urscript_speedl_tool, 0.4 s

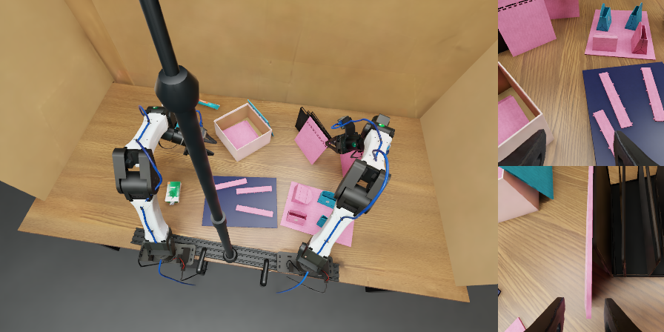R 337 850 552, -52 72 46, 83 32 45, 29. L -126 801 494, 89 45 -10, -14 4 -99, 45. Camera 1003, 1 89 46, 100 -1 0

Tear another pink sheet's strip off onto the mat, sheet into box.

speedl(in_tool([0.006, 0.001, 0.028, 0.00, 0.00, 0.00]), a=5) # right
rq_move(191) # right
speedl(in_tool([0.000, 0.000, 0.000, 0.00, 0.00, 0.00]), a=5) # left
rq_move(134) # left
